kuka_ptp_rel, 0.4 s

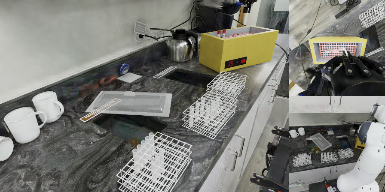R joints -13 12 -23 -95 5 107 -16, 519 -348 279, 0 -1 -100, 37 93 -1, 12. Camera 105 671 414, 66 -57 -49, -68 -73 -7

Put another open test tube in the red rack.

PTP_REL {A1 -1.38, A2 3.28, A3 0.55, A4 -1.61, A5 1.37, A6 4.41, A7 -1.09}
GRIP(0.0)
